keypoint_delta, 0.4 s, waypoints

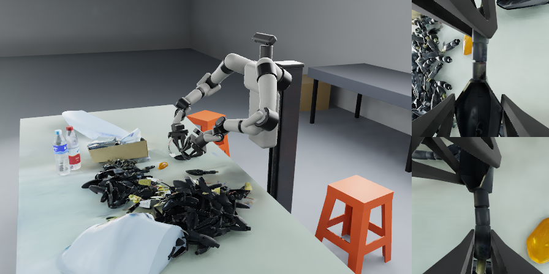R -126 744 1857, 20 78 -59, -97 6 -26, 16. L -97 738 1787, -72 68 15, 69 68 24, 46. Camera 830, 0 34 94, 100 0 0

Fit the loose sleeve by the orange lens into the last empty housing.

R498500506486499495516497503 L503500495469469491531531513
